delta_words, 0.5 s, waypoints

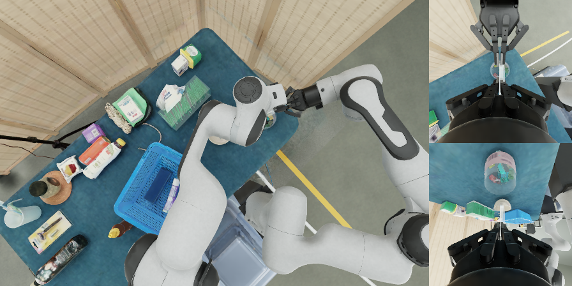R 249 817 221, -84 49 -22, 25 0 -97, 3. L 186 800 205, 32 94 8, 25 0 -97, 3. Camera 1016, 0 99 10, 100 0 0

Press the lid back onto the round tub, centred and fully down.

R away 1 tipaway 0 close 2 L left 1 near 1 tipaway 0 open 32
